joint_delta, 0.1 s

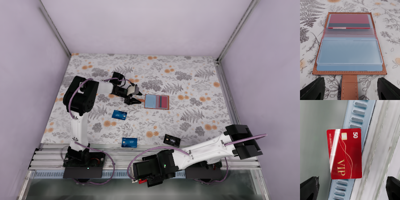R joints 103 84 52 -44 0 -2, -59 -22 77, -4 22 -97, 97 23 1, 73. L joints -18 125 70 -9 60 60, 363 34 35, -6 -89 -45, -100 6 2, 58. Camera -110 4 850, 49 -4 -87, 0 -100 4

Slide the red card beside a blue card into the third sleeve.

R512522524504490482499 L500502505498500502500
